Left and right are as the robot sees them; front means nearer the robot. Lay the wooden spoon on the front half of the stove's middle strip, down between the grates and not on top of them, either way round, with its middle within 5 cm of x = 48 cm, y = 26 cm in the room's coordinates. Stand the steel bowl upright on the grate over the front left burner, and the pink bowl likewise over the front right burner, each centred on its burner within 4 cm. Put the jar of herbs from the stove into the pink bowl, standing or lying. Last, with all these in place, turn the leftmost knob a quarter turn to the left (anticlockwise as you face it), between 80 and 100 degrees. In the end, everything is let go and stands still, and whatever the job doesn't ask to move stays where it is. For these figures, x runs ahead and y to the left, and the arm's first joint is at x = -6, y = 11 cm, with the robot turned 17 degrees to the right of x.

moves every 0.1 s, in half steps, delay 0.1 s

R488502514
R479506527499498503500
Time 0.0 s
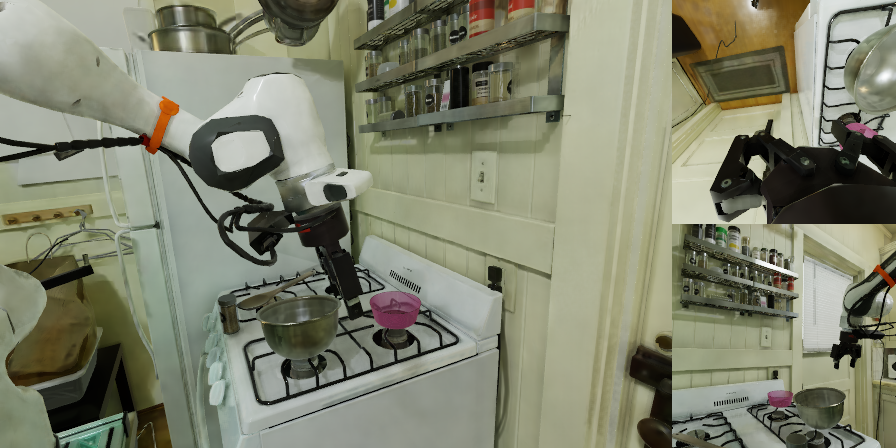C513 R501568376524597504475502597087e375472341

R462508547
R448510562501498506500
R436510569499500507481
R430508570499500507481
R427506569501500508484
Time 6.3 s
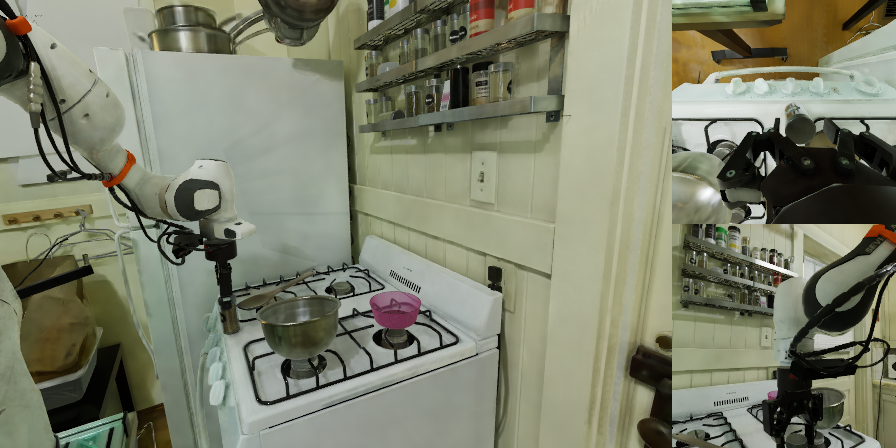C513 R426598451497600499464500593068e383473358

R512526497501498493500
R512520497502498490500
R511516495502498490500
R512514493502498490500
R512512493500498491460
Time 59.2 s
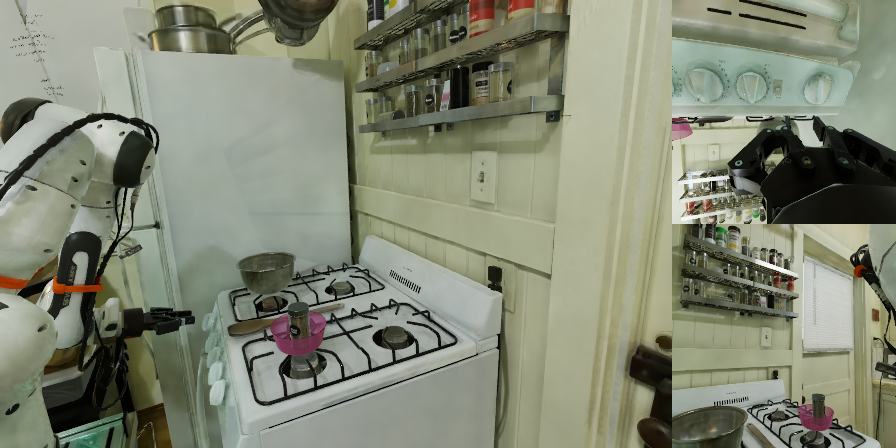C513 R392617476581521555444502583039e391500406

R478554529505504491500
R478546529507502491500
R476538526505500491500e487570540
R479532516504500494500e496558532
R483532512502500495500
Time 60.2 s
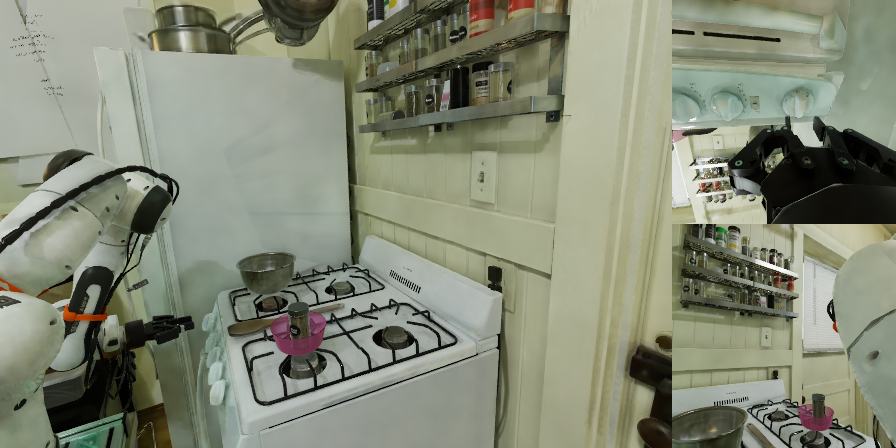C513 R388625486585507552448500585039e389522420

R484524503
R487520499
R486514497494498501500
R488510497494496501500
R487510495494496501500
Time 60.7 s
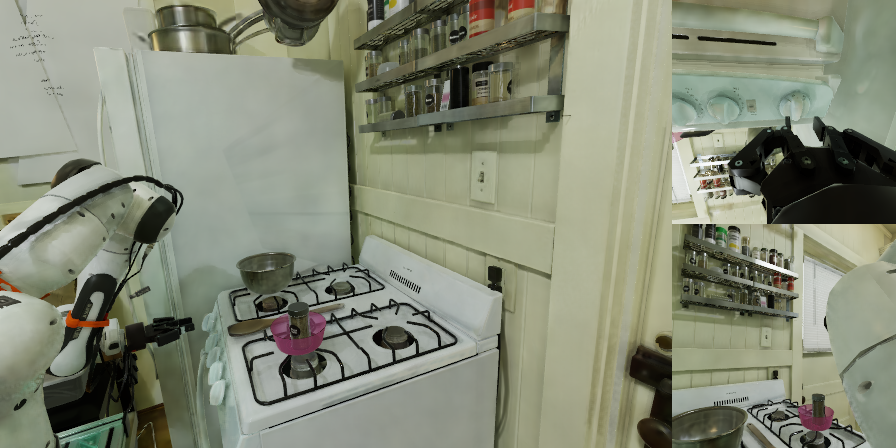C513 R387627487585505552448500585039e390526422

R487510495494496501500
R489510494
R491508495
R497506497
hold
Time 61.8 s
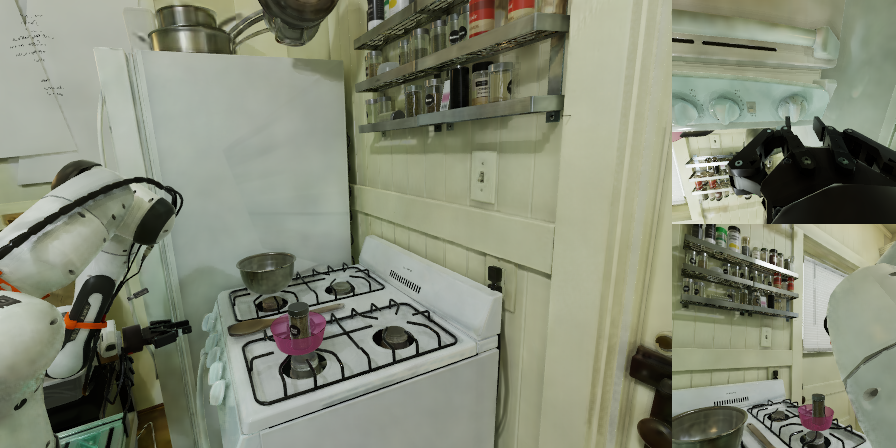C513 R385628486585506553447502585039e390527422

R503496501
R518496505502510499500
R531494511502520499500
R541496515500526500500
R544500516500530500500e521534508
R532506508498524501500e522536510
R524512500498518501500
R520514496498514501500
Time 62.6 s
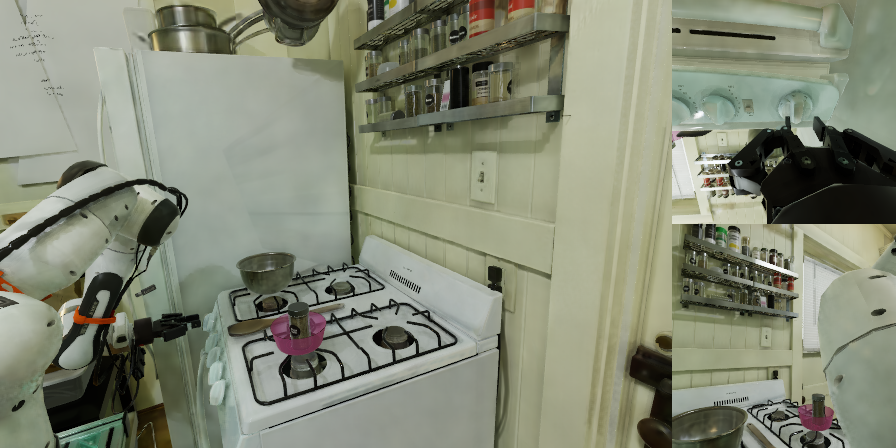C513 R391626490588506547453501588039e392527422

R515512495499512498500
R513510499499510498500e525536507
R509508500499508498500e527538508
R508508499500508500500
R507510497500508500500
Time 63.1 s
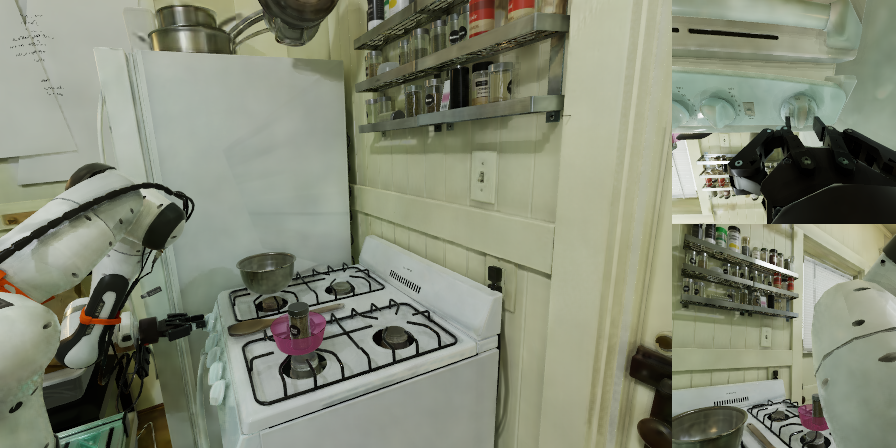C513 R395627491590506544456502590039e395529422

R505508496500508500500
R500506496499508498500
R498504496499506498500e525540507
R498504496501506497462e527542506
R499508494500508500462
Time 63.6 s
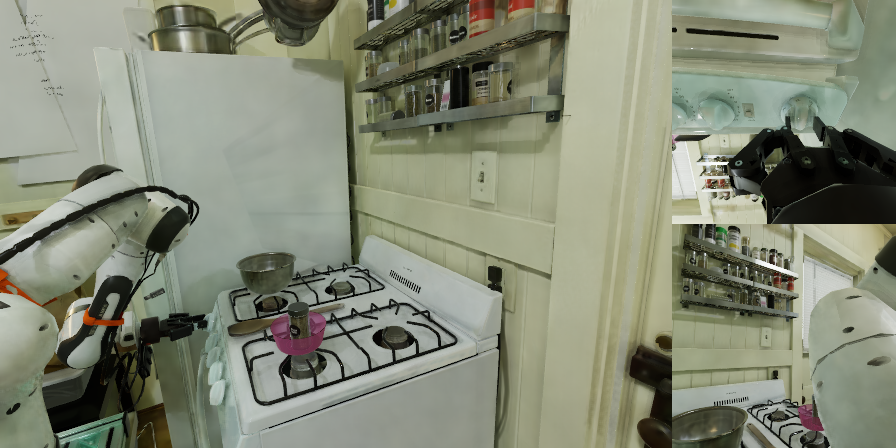C513 R395627491590506544456502590037e397531422

R503512492500508500465
R501508497500506500475
R504506498500504500480e518526501
R506508499498502501480e522524499
R509508500495498498480
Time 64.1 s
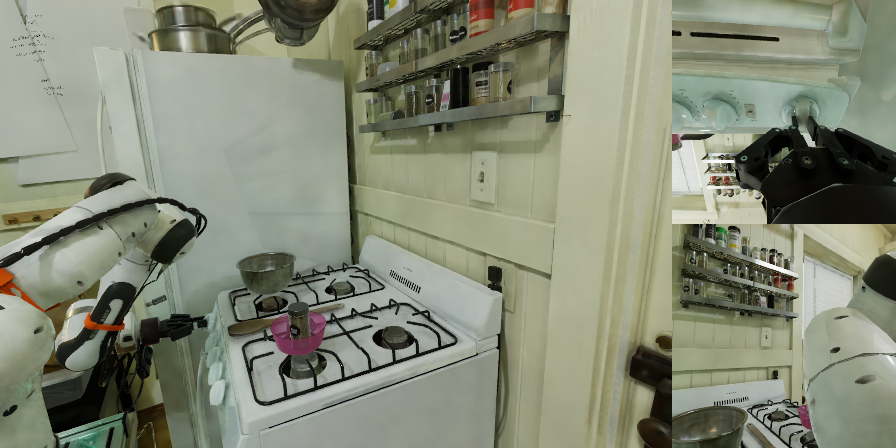C513 R396628491591506541459502591020e401536423

R512510502490496498490
R512510502482492495490
R512510503475488493490
R512510503465482489490
R512510503458476488490
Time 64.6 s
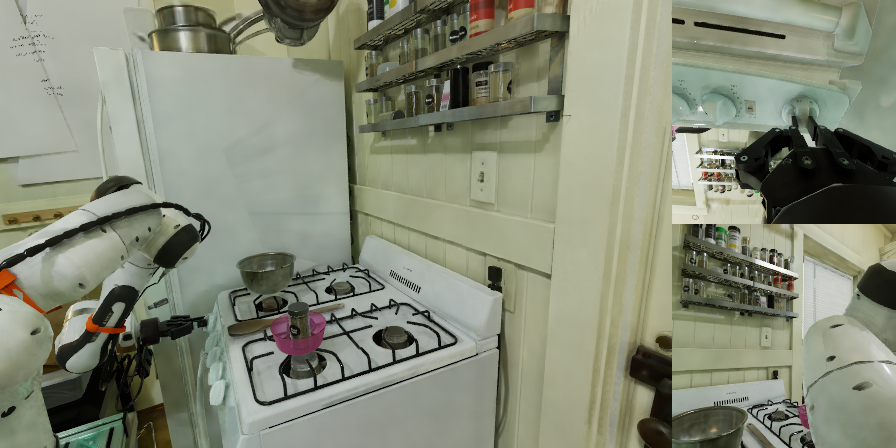C513 R395628491591505542458511590020e402537423

R512510503453472488490
R512510503451470488490
R512512503451470488490
R512512502451468488490
R512512502451468487490
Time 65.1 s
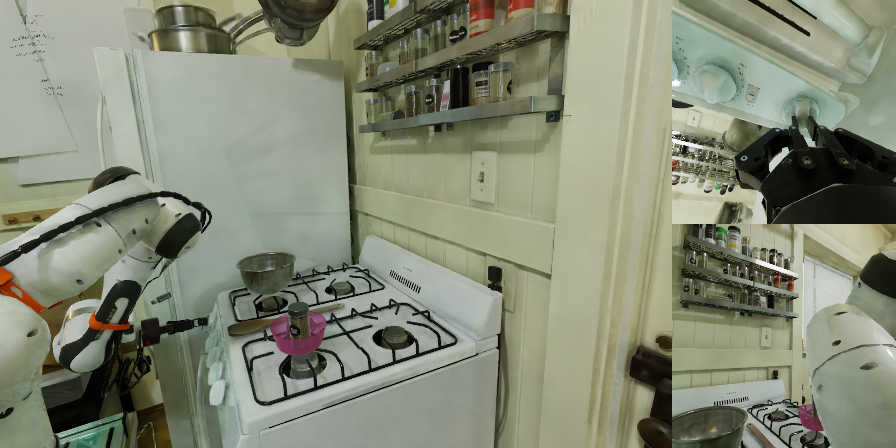C513 R395628491586509550451539578020e404531421

R512512502451468487490
R512512502451468487490
R513512501451468488490
R513512501451470488490
R513512501451470488490
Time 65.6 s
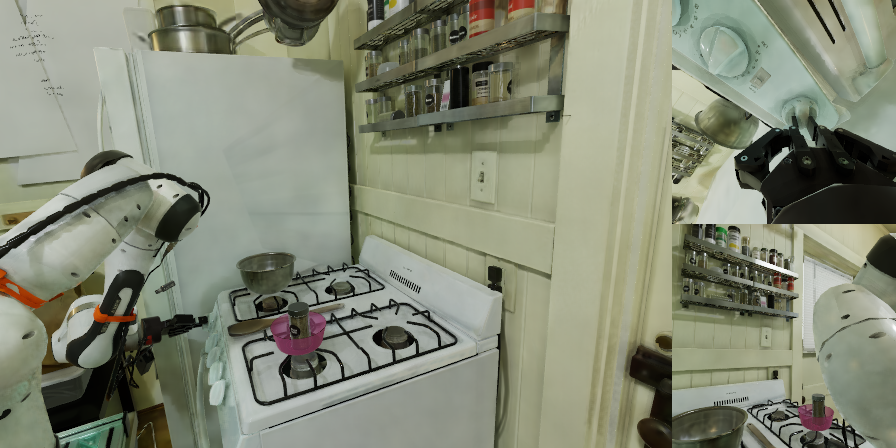C513 R395628491580516558447565554020e406523418

R513512501451470488490
R513512501451470488490
R513512501451470488490
R513512501451470488490
R513512501451472488490e493434459
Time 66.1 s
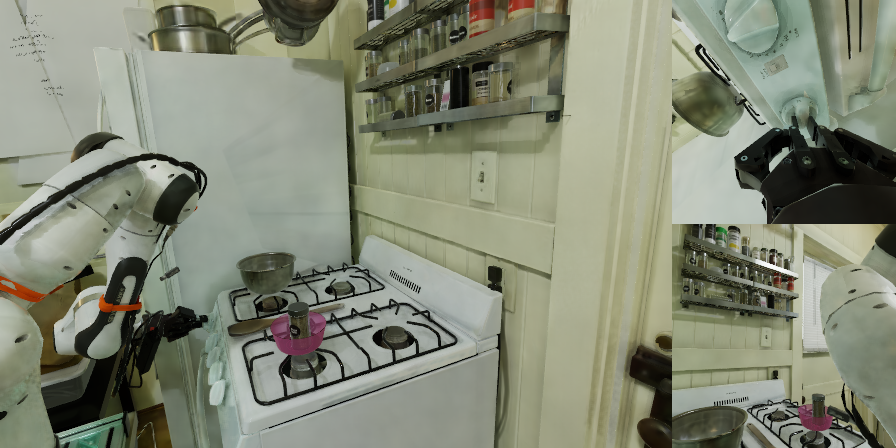C513 R395628491573526563450583524020e407514413

R515512500451472488490e491436460
R515510500454476489490
R515510500457480492490
R515510500467486495490
R515510500475490498490
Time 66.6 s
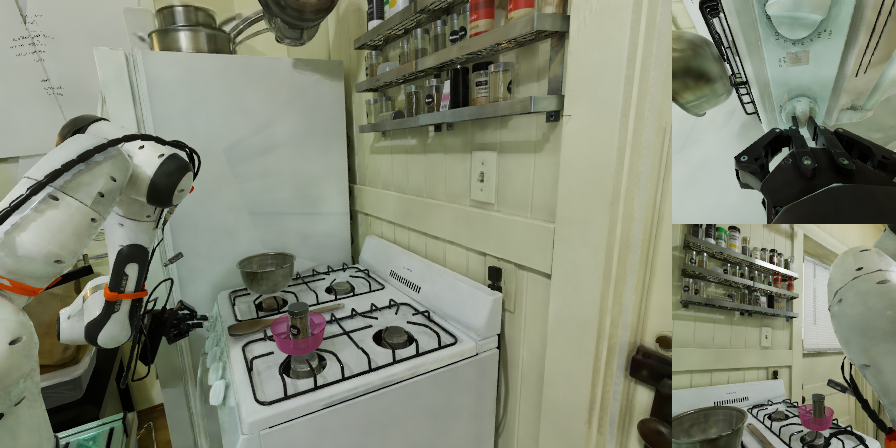C513 R394628492567536565458590493020e407507408

R515510500483494501490
R515510500488496503490
R515510500492498506490
R515510500493500505490
R515510500494500507490
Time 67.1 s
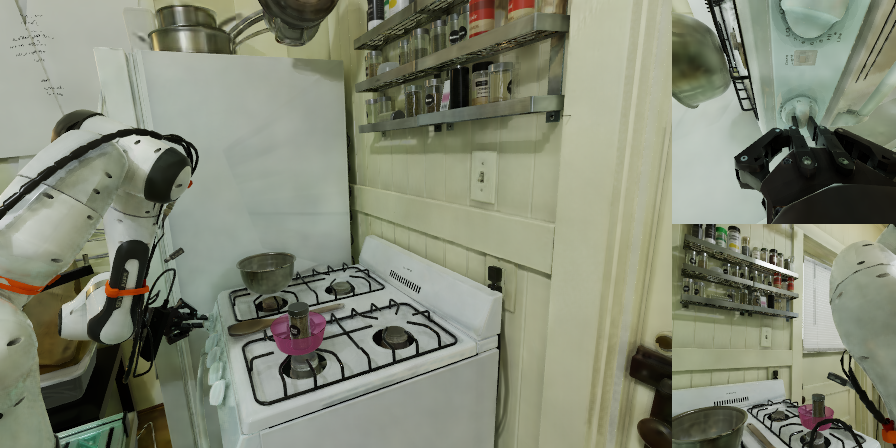C513 R394628492565539565461591485020e407505406

R515510500496500506490
R517510499496500506490
R515510500496500506490
R506504499496500506517
R499500498496500506517
R496498495496500506517
R496494491495502504508
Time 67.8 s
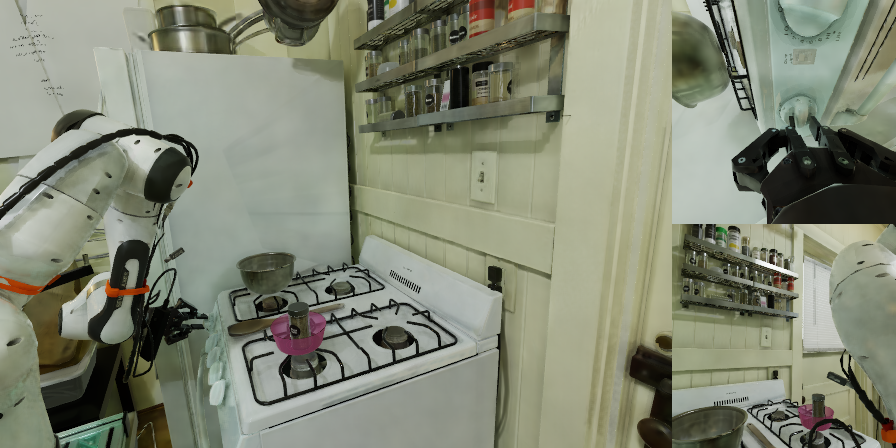C513 R394629492565540565460590485032e407505406

R490488482
R485482476
R482478473
R488480472
R492478471
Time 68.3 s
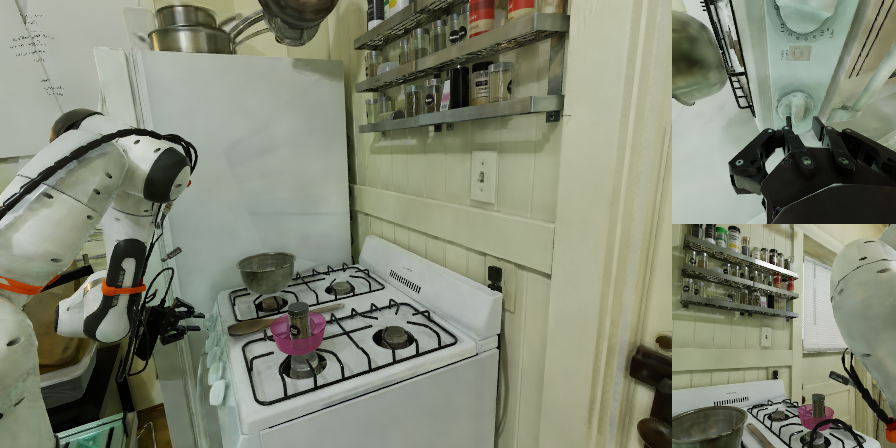C513 R391629491564542564459590484036e407504406

R494478470
R493476468
R492474466
R492474466
R495474469
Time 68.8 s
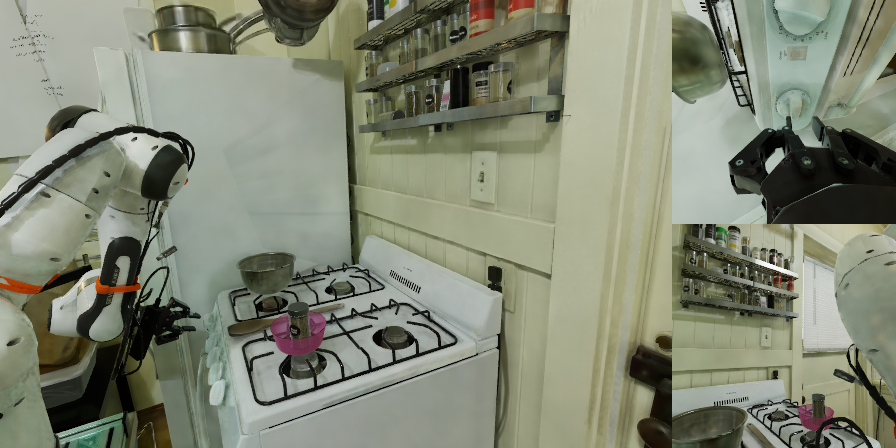C513 R389628489564543564458589483036e406503406

R501478473
R505480476
R506482478
R506482480
R506482480
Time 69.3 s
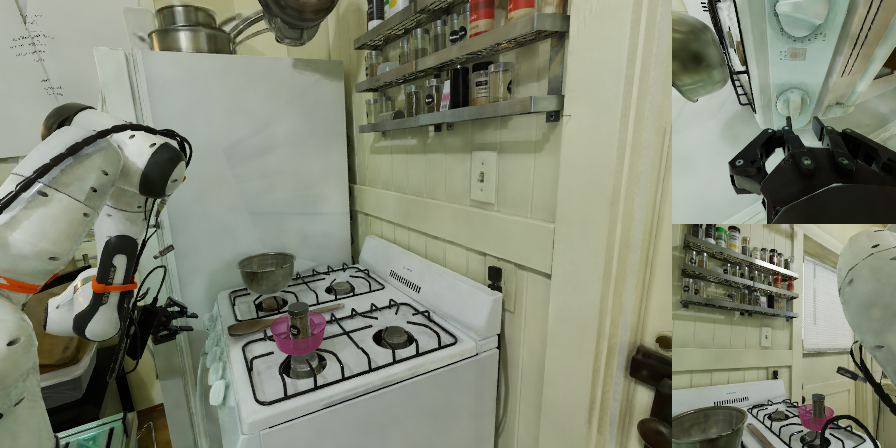C513 R388627488564543564458589482036e405502405

R504482485
R503482492
R503488497
R504496498
R503504501
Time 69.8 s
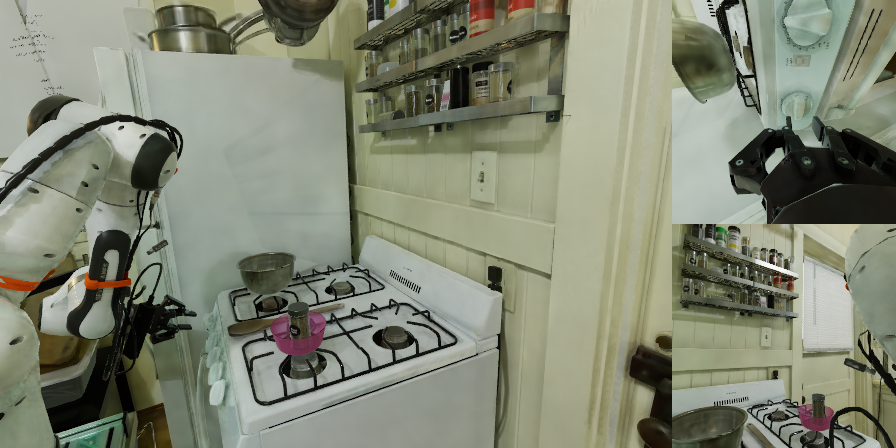C513 R388624486565541564460590483036e403499403

R503508501
R499508503
R497506503
R497504503
R497504503
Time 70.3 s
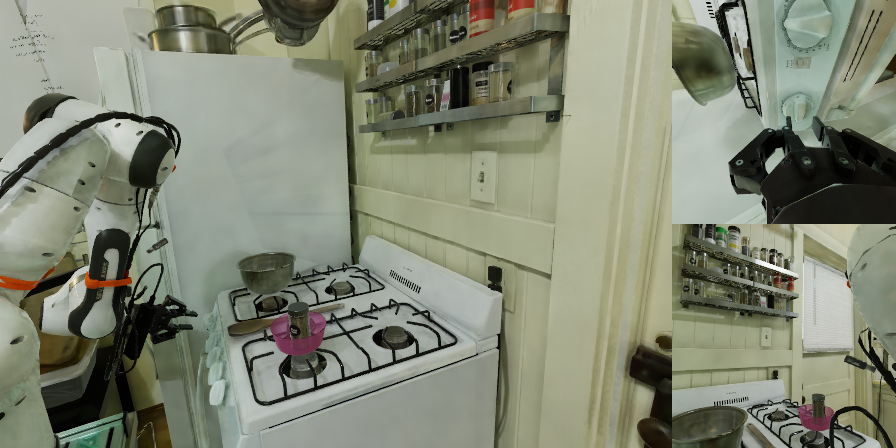C513 R389624485565542564459590483036e402498402

R497504503
R497504503
R497504503
R497504503
R499504503
R499504503
R500502504
R500500504
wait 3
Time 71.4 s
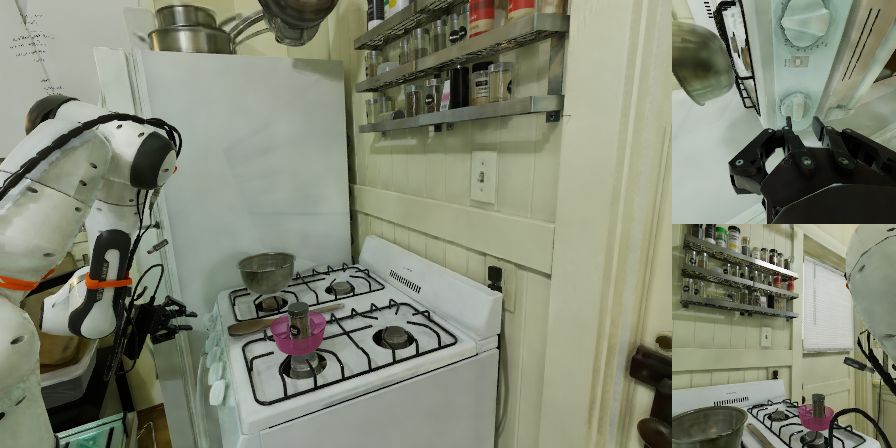C513 R389625486565542564458589483036e402499403

hold
hold
hold
hold
hold
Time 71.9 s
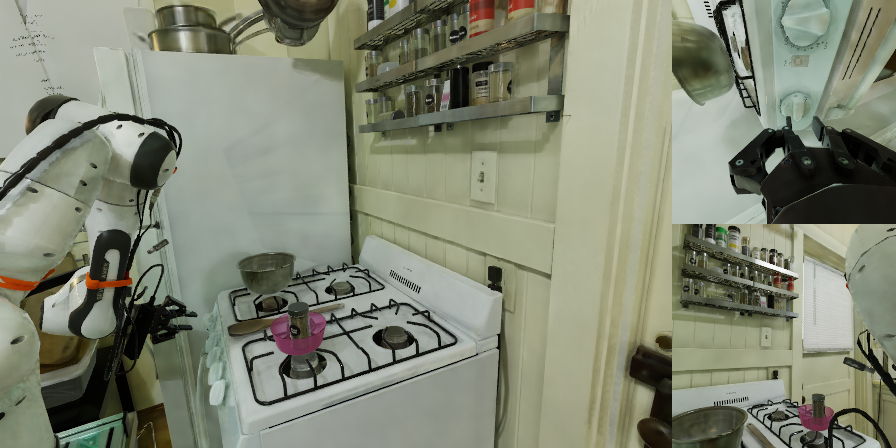C513 R388625486565542564458589483036e402499403

hold
hold
hold
hold
hold
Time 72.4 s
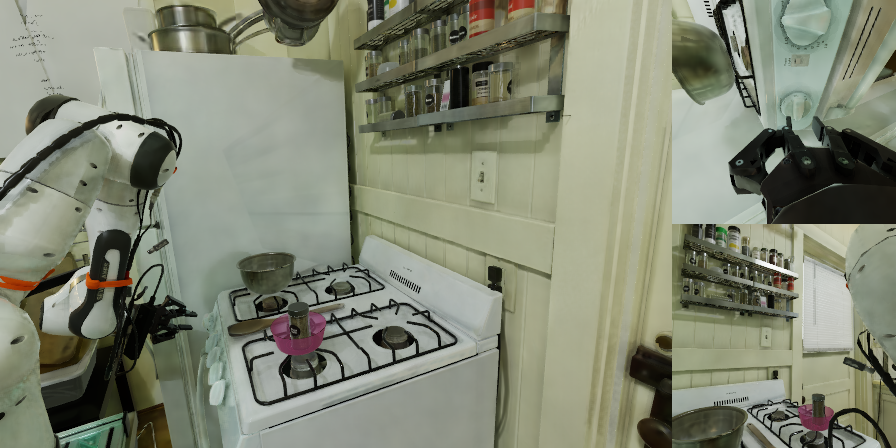C513 R388625486564542564458589483036e402499403

done
